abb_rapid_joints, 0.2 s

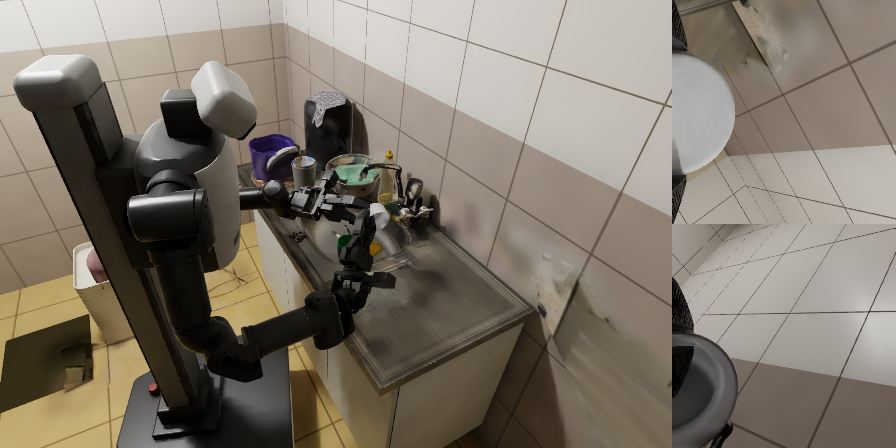R joints -8 -15 22 -92 -77 24 47, 447 46 252, 38 79 48, 62 17 -77, 10. L joints 15 16 -4 -120 77 20 -11, 471 77 226, 81 -56 15, -38 -32 87, 83. Camera 228 -883 936, 11 79 -60, 99 -13 0
T_ROB_R: MoveAbsJ [-7.7,-15.1,21.6,-91.8,-77.2,24.3,47.3], vmax, fine, tool0;
T_ROB_R: g_MoveTo 10.1;
T_ROB_L: MoveAbsJ [15.2,16.0,-4.2,-120.0,76.9,20.1,-11.2], vmax, fine, tool0;
T_ROB_L: g_MoveTo 83.4;

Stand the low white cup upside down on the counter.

T_ROB_R: MoveAbsJ [-7.7,-15.6,21.7,-92.1,-77.8,24.2,47.0], vmax, fine, tool0;
T_ROB_R: g_MoveTo 53.3;
T_ROB_L: MoveAbsJ [15.4,16.5,-3.8,-120.6,77.5,20.3,-10.9], vmax, fine, tool0;
T_ROB_L: g_MoveTo 42.0;
